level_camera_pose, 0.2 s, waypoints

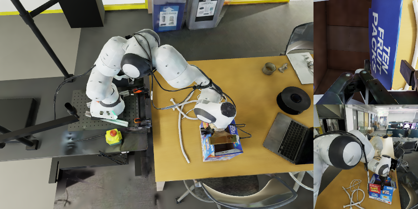R 301 1118 375, 0 100 0, -100 0 -8, 52. Camera 1319, 0 89 45, 100 1 0
R575779344500600500400500492052

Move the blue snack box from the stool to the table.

R575778344500600500400500491052
